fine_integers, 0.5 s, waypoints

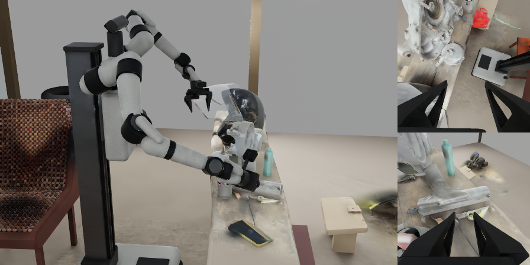R 530 -155 72, 42 72 -55, 87 -50 1, 37. L 278 303 211, 21 -54 -82, -94 -35 -1, 77. Camera 509 -1747 851, -11 93 -34, 99 11 0
53016,-15477,7201,-20829,-12191,-11408,3685,27812,30349,21097,22238,-15478,7089,7664

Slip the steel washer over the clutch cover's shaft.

55205,-15703,4689,-21058,-11842,-11458,4190,27817,30351,21100,22232,-15481,7091,7850
